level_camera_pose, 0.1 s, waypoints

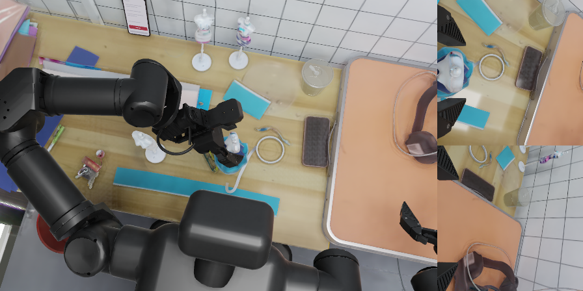R 488 1018 155, -16 59 79, 98 3 17, 108. L 43 1056 299, 48 87 9, 20 -1 -98, 76. Camera 1281, 0 96 27, 100 0 0
R622755289484559579598503517108 L511764325548587509520499402076

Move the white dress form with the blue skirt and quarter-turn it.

L508755324549587509519500402077
